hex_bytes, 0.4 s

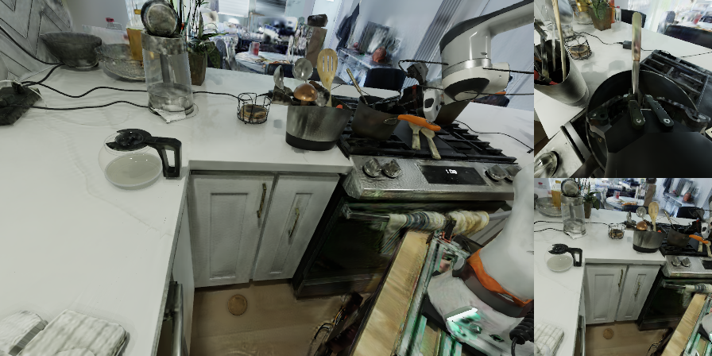R 428 260 809, -63 56 53, 64 0 77, 15. Camera 379, 10 63 77, 99 -15 0

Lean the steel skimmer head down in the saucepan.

8068038087FD7FA7F781B
